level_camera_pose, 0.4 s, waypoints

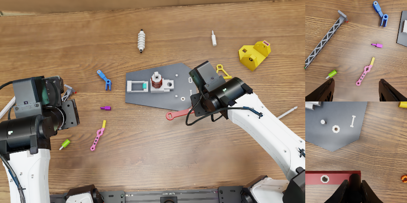R 134 778 257, -5 97 25, 97 -1 23, 15. L -265 662 202, -8 90 44, 98 0 18, 50. Camera 900, -3 94 33, 100 4 0
R534694314495597525597499523015 L434666300492590544598500518050

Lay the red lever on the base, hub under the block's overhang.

R542697349490596526595501532000 L434666300492590543598500518050
